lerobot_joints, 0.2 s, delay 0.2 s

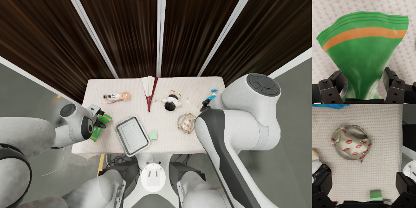R joints 1 -42 -1 -154 1 113 46, 329 -248 318, 1 2 -100, -100 2 -1, 85. L joints 32 6 -12 -161 2 167 -3, 351 367 46, 1 -1 -100, -41 -91 1, 50. Camera 182 -19 861, 38 0 -92, 2 -100 1
{"right_j1.pos": 0.8, "right_j2.pos": -41.6, "right_j3.pos": -0.8, "right_j4.pos": -153.8, "right_j5.pos": 0.7, "right_j6.pos": 112.9, "right_j7.pos": 45.8, "right_grip.pos": 100, "left_j1.pos": 31.7, "left_j2.pos": 5.7, "left_j3.pos": -11.9, "left_j4.pos": -161.3, "left_j5.pos": 1.8, "left_j6.pos": 167.2, "left_j7.pos": -2.6, "left_grip.pos": 59}

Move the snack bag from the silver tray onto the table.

{"right_j1.pos": 0.8, "right_j2.pos": -41.6, "right_j3.pos": -0.8, "right_j4.pos": -153.8, "right_j5.pos": 0.7, "right_j6.pos": 112.9, "right_j7.pos": 45.8, "right_grip.pos": 100, "left_j1.pos": 30.2, "left_j2.pos": 10.0, "left_j3.pos": -8.5, "left_j4.pos": -159.7, "left_j5.pos": 7.6, "left_j6.pos": 169.4, "left_j7.pos": -6.9, "left_grip.pos": 59}
